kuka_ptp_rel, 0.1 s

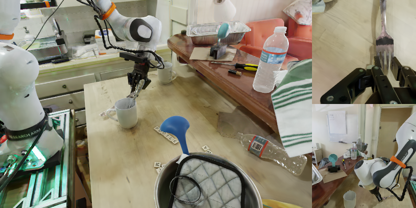R joints 45 24 -20 -122 5 116 -11, 391 175 31, -43 -26 -87, -53 85 1, 24. Camera 254 -590 496, 25 78 -57, 94 -33 -5

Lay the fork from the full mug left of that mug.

PTP_REL {A1 -0.53, A2 -0.05, A3 0.51, A4 0.04, A5 -0.29, A6 0.03, A7 0.06}
GRIP(46.9)
